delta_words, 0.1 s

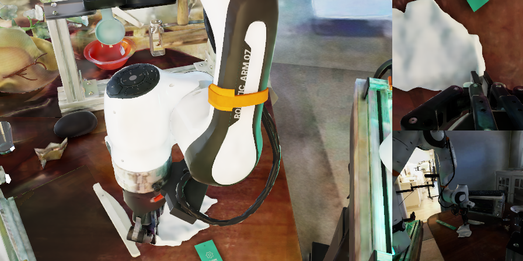R -81 638 436, 0 100 0, -28 0 -96, 9. Camera 660, 0 66 75, 100 0 0

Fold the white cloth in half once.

R up 1 tipaway 0 close 9
